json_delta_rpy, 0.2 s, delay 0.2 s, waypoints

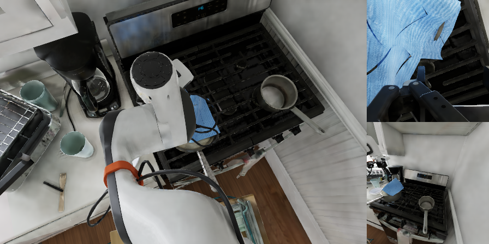R 450 5 254, 25 -5 -97, 26 96 2, 66. Camera 152 30 894, 33 -11 -94, -24 -97 2

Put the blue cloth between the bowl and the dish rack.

{"arm": {"position": {"x": -45.2, "y": -89.7, "z": 38.0}, "rotation": {"roll": -0.3, "pitch": -10.7, "yaw": -4.1}, "grip": 0.88}}
